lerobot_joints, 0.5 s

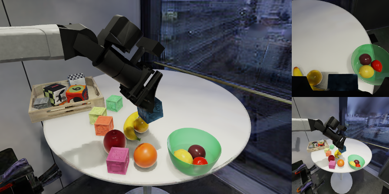R joints -18 115 113 -41 -2 -2, 503 -161 180, 71 -20 -67, -26 -97 1, 41. Camera 182 -478 455, 62 62 -48, 70 -71 0
{"j1.pos": -18.1, "j2.pos": 114.8, "j3.pos": 113.4, "j4.pos": -41.0, "j5.pos": -1.7, "j6.pos": -2.4, "grip.pos": 56}

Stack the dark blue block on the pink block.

{"j1.pos": -19.3, "j2.pos": 93.9, "j3.pos": 80.3, "j4.pos": -30.8, "j5.pos": 0.1, "j6.pos": -0.3, "grip.pos": 38}
